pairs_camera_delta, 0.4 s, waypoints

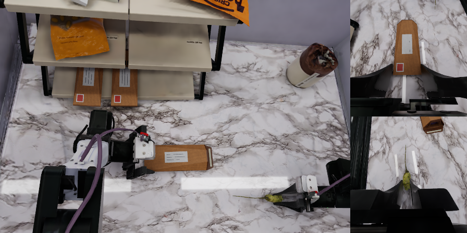R 304 243 851, -93 9 34, 6 -91 41, 19. L -70 122 851, 86 14 48, 4 94 -35, 80. Camera 858, 15 -35 -92

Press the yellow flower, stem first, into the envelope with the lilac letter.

R: position x=-30 y=-129 z=+26 rotation rx=+3.4 ry=-2.8 rz=-6.7 grip=-1 | L: position x=+0 y=+0 z=+0 rotation rx=+0.0 ry=+0.1 rz=+0.0 grip=-13
